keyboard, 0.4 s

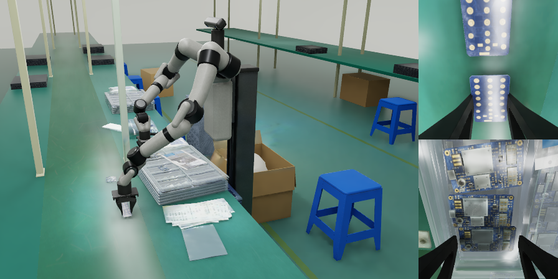R -329 764 1863, 1 100 0, 43 0 -90, 63. L -344 835 1411, 0 100 -1, 94 0 33, 33. Base. Camera 853, 0 34 94, 100 0 0

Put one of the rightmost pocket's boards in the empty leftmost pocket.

R> a4 f2 s1 z3 L> x5
